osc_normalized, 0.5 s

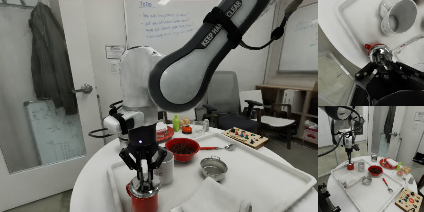R 545 314 119, -3 1 -100, -49 -87 1, 16. Camera 225 436 415, 85 -46 -25, -48 -88 -3

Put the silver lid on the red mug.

[0.000, 0.005, 0.000, -0.005, -0.001, 0.000, 1.00]
